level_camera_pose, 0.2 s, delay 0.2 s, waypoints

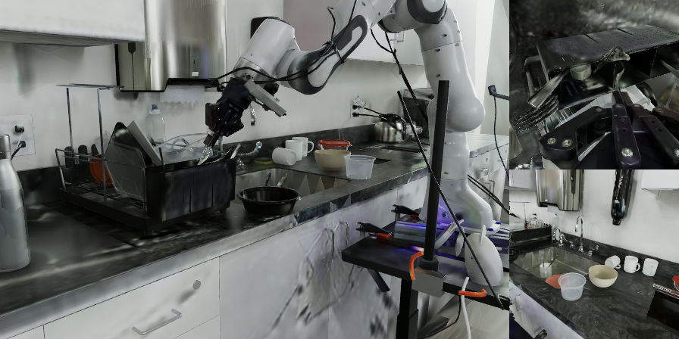R -110 146 1074, -51 85 -13, -57 -45 -69, 2. Camera 353, 0 20 98, 100 -1 0
R473536519449585487443455431002

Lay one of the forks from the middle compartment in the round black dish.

R475528522450586487443456431000
